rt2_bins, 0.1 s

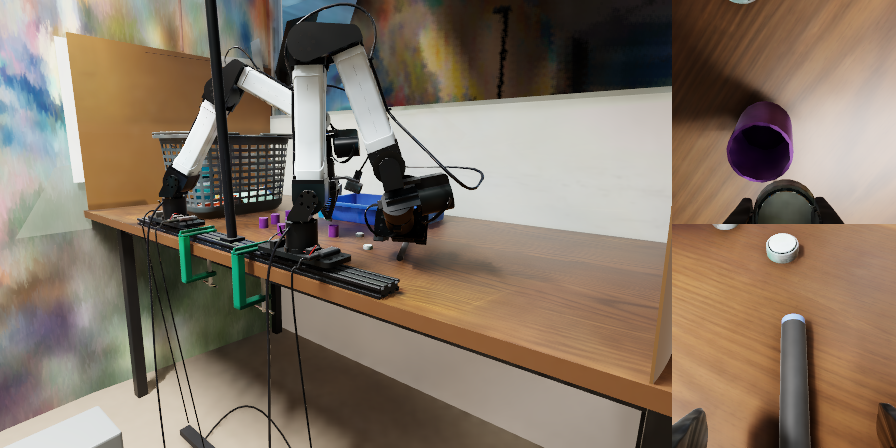R 233 -334 39, 76 37 -53, 44 -90 -1, 62. L 236 -103 65, 5 -9 -99, -83 -55 0, 20. Camera -519 -792 242, 74 64 -20, 66 -75 0

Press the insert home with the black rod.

0 128 128 128 128 128 128 93 128 128 128 128 128 128 217
